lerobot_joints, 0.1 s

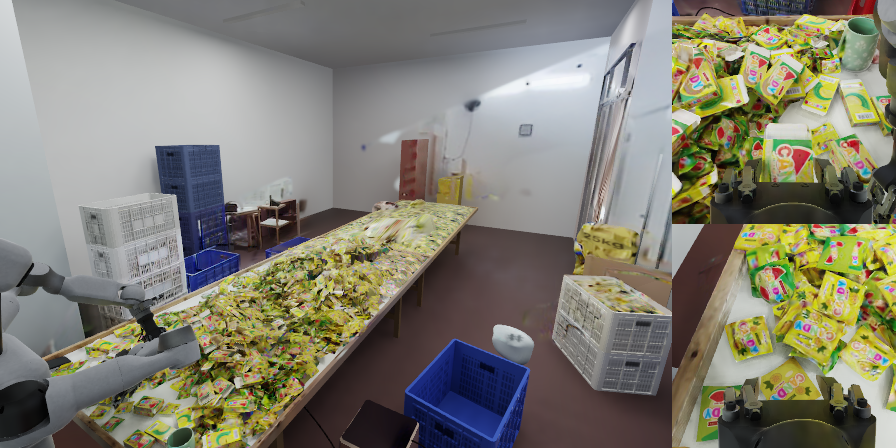R joints -152 -74 92 96 64 -28 -20, 347 172 31, -10 51 -85, 97 23 2, 63. L joints 131 44 -79 -84 -66 3 53, 515 119 159, 0 -64 -77, -100 0 0, 55. Camera -165 -1129 1059, 83 50 -26, 52 -86 0
{"right_j1.pos": -152.0, "right_j2.pos": -74.4, "right_j3.pos": 92.4, "right_j4.pos": 96.5, "right_j5.pos": 63.8, "right_j6.pos": -27.6, "right_j7.pos": -19.9, "right_grip.pos": 72, "left_j1.pos": 130.8, "left_j2.pos": 43.6, "left_j3.pos": -78.7, "left_j4.pos": -84.0, "left_j5.pos": -65.7, "left_j6.pos": 3.2, "left_j7.pos": 53.0, "left_grip.pos": 63}

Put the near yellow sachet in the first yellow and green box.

{"right_j1.pos": -158.7, "right_j2.pos": -69.3, "right_j3.pos": 98.3, "right_j4.pos": 106.5, "right_j5.pos": 77.6, "right_j6.pos": -37.3, "right_j7.pos": 3.9, "right_grip.pos": 72, "left_j1.pos": 130.8, "left_j2.pos": 43.6, "left_j3.pos": -78.7, "left_j4.pos": -84.0, "left_j5.pos": -65.7, "left_j6.pos": 3.2, "left_j7.pos": 53.1, "left_grip.pos": 15}
